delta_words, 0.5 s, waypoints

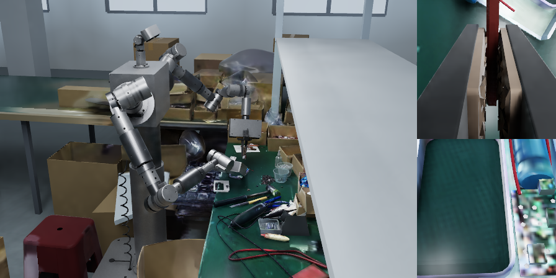R 125 815 1790, 37 57 73, 89 -1 -45, 66. L 166 766 1897, -5 93 -37, -99 -9 -9, 3. Camera 837, 0 34 94, 100 0 0

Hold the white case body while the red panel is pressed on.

R right 0 close 10 L left 7 down 10 near 4 tipaway 7 ccw 19 tipleft 3 close 2
